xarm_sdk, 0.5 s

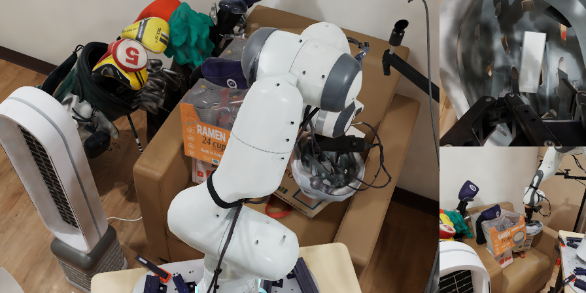R 406 -362 74, -3 -5 -100, 21 98 -6, 47. Camera -453 88 1306, 61 -9 -79, -14 -99 0
arm.set_servo_cartesian([406.4, -361.7, 74.2, -176.8, -1.3, 167.9])
arm.set_gripper_position(458)

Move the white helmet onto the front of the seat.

arm.set_servo_cartesian([375.9, -300.0, 132.6, -177.5, 2.0, 186.9])
arm.set_gripper_position(455)
